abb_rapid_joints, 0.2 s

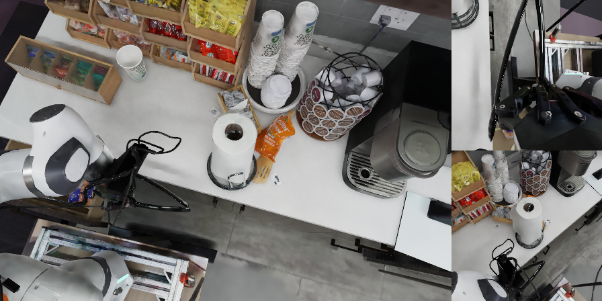R joints -6 -31 10 -167 -16 114 -79, 219 -63 352, -35 -34 -87, -94 7 35, 8. Camera 199 -334 1177, 27 6 -96, 23 -97 0
MoveAbsJ [-5.8,-30.8,9.6,-167.3,-15.5,114.3,-79.1], vmax, fine, tool0;
g_MoveTo 8.1;

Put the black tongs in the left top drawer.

MoveAbsJ [3.5,-26.1,18.0,-167.7,-5.4,116.9,-68.1], vmax, fine, tool0;
g_MoveTo 0.0;
